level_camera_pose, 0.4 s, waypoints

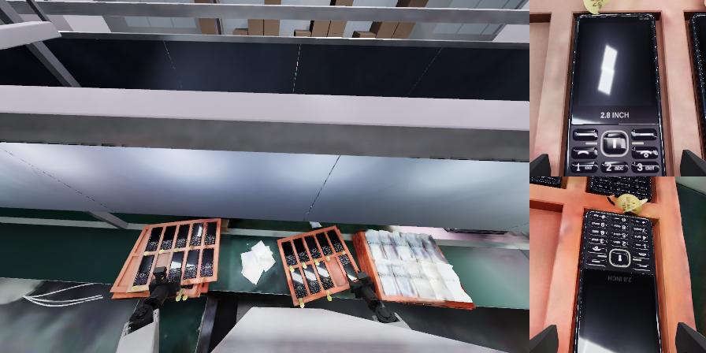R 490 956 85, -5 63 78, 95 -21 23, 64. L -436 864 77, -10 70 70, 99 3 11, 69. Base. Camera 1005, 1 78 62, 100 -1 0
R623739271495563578595479523064 L391716269490570570599503511069 B500500500

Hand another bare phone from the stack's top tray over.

R617734272493562578595481524064 L391716270490571570599503511061
